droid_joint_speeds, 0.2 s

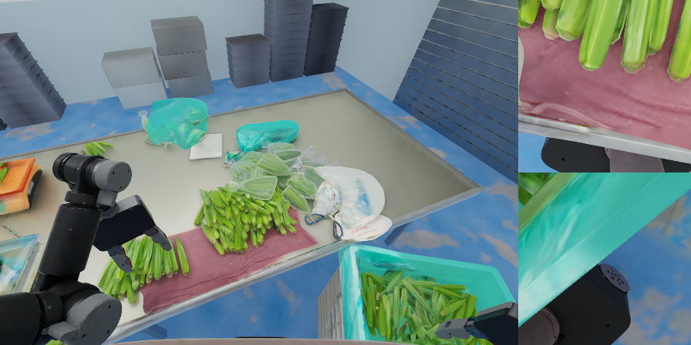R joints -108 88 -69 134 10 -117 -144, 143 -562 66, 0 0 -100, -79 -61 0, 106. L joints -116 -107 103 -94 11 123 -47, 384 376 137, 0 0 -100, 53 -85 -1, 106. Torso joints 206. Base. Head 0 47. Camera 77 2 864, 69 1 -73, 1 -100 -1

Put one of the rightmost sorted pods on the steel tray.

[0.00, 0.00, 0.00, 0.00, 0.00, 0.00, 0.00, 0.00, 0.00, 0.00, 0.00, 0.00, 0.00, 0.00, 0.00, 0.00, 0.000, 0.003, -0.004, -0.10, 0.00, 0.00]
